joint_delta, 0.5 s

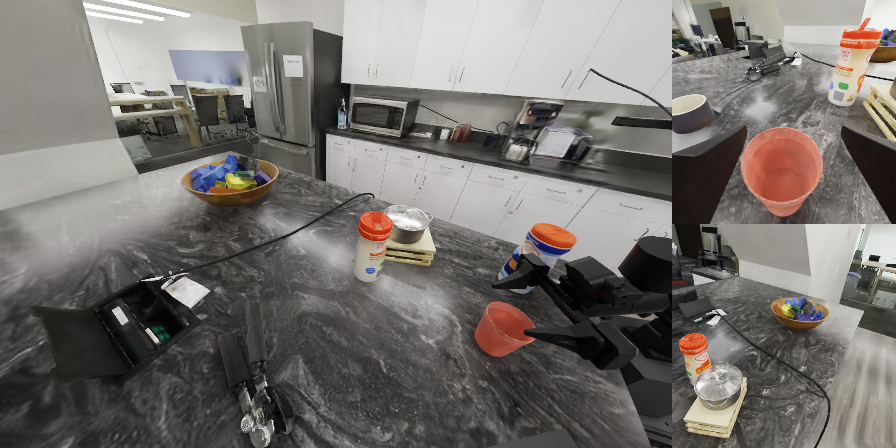R joints 8 72 11 44 0 0, 337 48 107, 95 14 -28, 14 -99 -1, 86. Camera 625 318 428, 12 -81 -58, -98 -17 4

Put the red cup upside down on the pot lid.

R513476455539497499500
